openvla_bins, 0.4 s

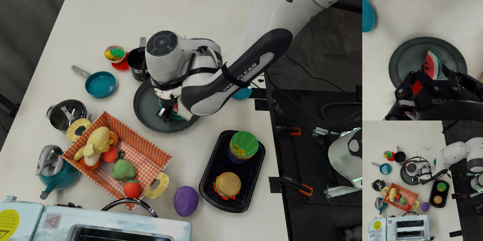R -27 -31 806, 4 39 92, -51 80 -32, 61. Camera 731, 0 -46 -89

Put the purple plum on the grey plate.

128 118 96 118 140 145 203
